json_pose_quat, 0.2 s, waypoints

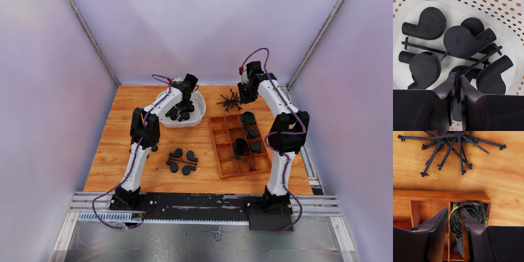R 498 -225 137, 48 10 -87, 21 -98 0, 19. L 518 116 75, 54 29 -79, 49 -87 1, 4. Camera -110 -2 853, 51 3 -86, 2 -100 -2
{"right": {"position": [0.498, -0.225, 0.137], "rotation": [0.025, -0.961, -0.103, -0.254], "gripper": 0.019}, "left": {"position": [0.518, 0.116, 0.075], "rotation": [0.076, -0.916, -0.240, -0.312], "gripper": 0.004}}

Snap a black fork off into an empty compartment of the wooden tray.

{"right": {"position": [0.486, -0.216, 0.139], "rotation": [0.042, -0.955, -0.112, -0.271], "gripper": 0.054}, "left": {"position": [0.517, 0.115, 0.100], "rotation": [0.075, -0.917, -0.240, -0.309], "gripper": 0.000}}
